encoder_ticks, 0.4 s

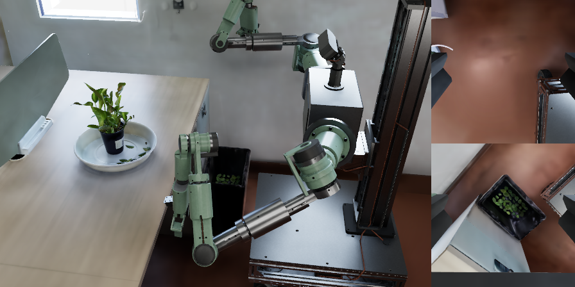R joints 2 87 -59 118 34 142 -4, 277 -527 158, -8 0 -100, -69 72 6, 75. L joints 32 62 -78 -113 -78 139 -69, 411 426 -49, 6 -7 -100, -6 -100 6, 75. Camera 157 1492 1012, 11 -82 -56, -99 -14 0
2070,3038,1379,3393,2431,3664,2008,75,2407,2748,1163,758,1164,3631,1268,75

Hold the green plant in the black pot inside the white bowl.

2070,3038,1379,3393,2431,3664,2008,75,2310,2687,1155,683,1095,3566,1276,75
